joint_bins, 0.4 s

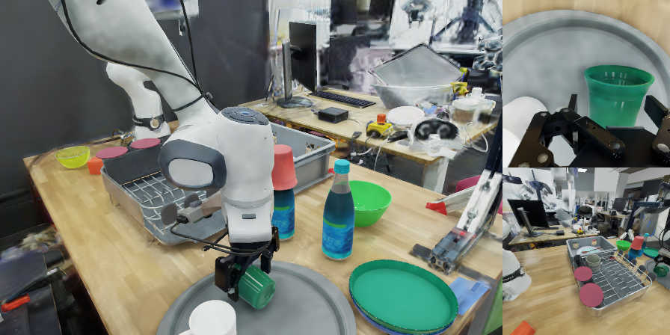R joints 18 37 -25 -128 45 154 33, 499 -104 35, -2 5 -100, 98 21 0, 88. Camera 236 -520 515, 51 75 -42, 81 -58 -6

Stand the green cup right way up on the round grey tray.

127 127 129 128 127 128 129 254
